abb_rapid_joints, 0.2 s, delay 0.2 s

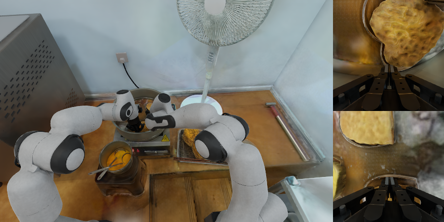R joints 19 37 14 -100 4 157 17, 639 35 261, 24 32 -92, -55 -73 -40, 2. L joints -14 25 -8 -108 -8 123 -51, 536 120 265, -21 -11 -97, -16 -98 15, 1. Camera -58 -64 1201, 63 -2 -77, -6 -100 -3
T_ROB_R: MoveAbsJ [19.3,36.6,13.5,-99.7,4.1,157.4,17.1], vmax, fine, tool0;
T_ROB_R: g_MoveTo 1.5;
T_ROB_L: MoveAbsJ [-13.7,24.9,-8.3,-108.2,-8.3,123.3,-51.4], vmax, fine, tool0;
T_ROB_L: g_MoveTo 1.3;

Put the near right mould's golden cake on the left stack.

T_ROB_R: MoveAbsJ [17.9,25.2,15.1,-103.3,6.0,149.2,17.3], vmax, fine, tool0;
T_ROB_R: g_MoveTo 0.1;
T_ROB_L: MoveAbsJ [-14.4,18.7,-8.4,-102.7,-8.9,113.1,-55.0], vmax, fine, tool0;
T_ROB_L: g_MoveTo 0.4;
